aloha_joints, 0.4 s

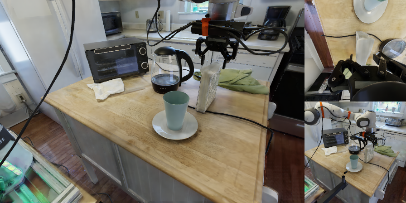R joints -22 44 -24 -68 23 113 -43, 624 -459 184, 14 0 -99, 6 100 1, 79. Camera 17 -559 398, 70 46 -55, 52 -85 -4
[-0.383, 0.766, -0.426, -1.184, 0.400, 1.979, -0.753, 0.90]

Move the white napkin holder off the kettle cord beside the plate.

[-0.376, 0.775, -0.421, -1.236, 0.411, 2.057, -0.761, 0.91]
